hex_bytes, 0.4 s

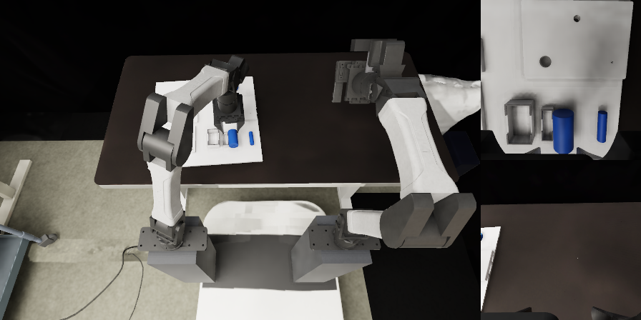R 287 612 528, -1 64 77, 100 1 0, 72. L -47 772 525, 0 98 18, 100 -1 7, 44. Camera 848, -2 88 47, 100 2 0

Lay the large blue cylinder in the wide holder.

80080080080080080004F7C383584F8037EF8076A4
